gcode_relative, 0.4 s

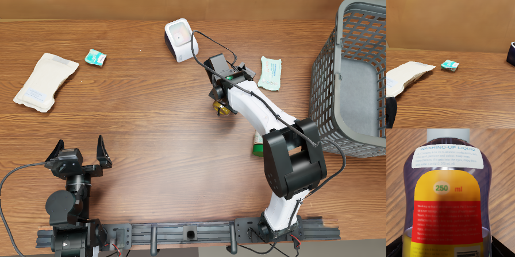R 410 -163 73, 32 -22 -92, -63 -78 -3, 56. L 244 259 190, 99 6 -9, 6 -100 3, 98. Camera 50 -2 903, 30 -4 -95, -5 -100 3

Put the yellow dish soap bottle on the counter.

T1 G91 G1 X0.3 Y-0.1 Z-21.8 A0.3 B-0.3 C-0.3 S44.9
